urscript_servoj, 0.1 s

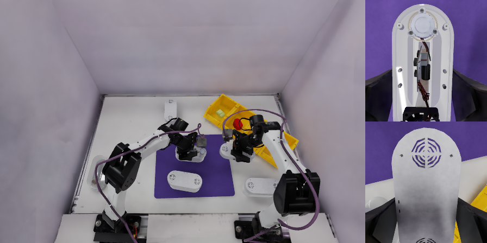R joints 4 96 78 -65 -29 -74, 311 -228 130, 6 49 -87, 99 -17 -2, 70. L joints -35 117 85 -33 33 49, 336 -9 62, -2 -65 -76, -100 2 1, 69. Camera -83 6 989, 55 3 -84, 4 -100 -1
servoj([0.0733, 1.6704, 1.3570, -1.1376, -0.5021, -1.2870]) # right
rq_move(66) # right
servoj([-0.6065, 2.0333, 1.4750, -0.5703, 0.5784, 0.8516]) # left
rq_move(69) # left

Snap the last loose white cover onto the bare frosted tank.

rq_move(175) # right
servoj([-0.6206, 2.0306, 1.4700, -0.5517, 0.6356, 0.8542]) # left
rq_move(181) # left
